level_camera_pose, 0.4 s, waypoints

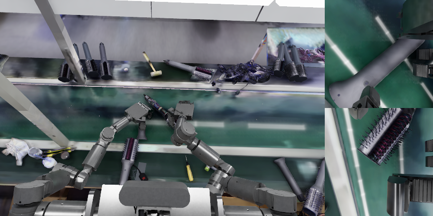R 131 1117 547, -7 98 -17, -69 -17 -70, 122, tips -61 -29 152, -100 -166 146, -77 -188 143, -6 -90 65. L -89 1195 558, 8 94 -33, 21 31 93, 82, tips -58 69 138, -75 158 130, -56 190 129, -11 105 33. Camera 1227, 2 87 48, 100 -2 0
R533779387493598483431483430122t500500500i500500500m500500500r500500500 L478799390508594467521531593082t500500500i500500500m500500500r500500500

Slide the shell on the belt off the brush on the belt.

R530785387493598483431483430124m500501500 L474799391508594467518531593082r500500499
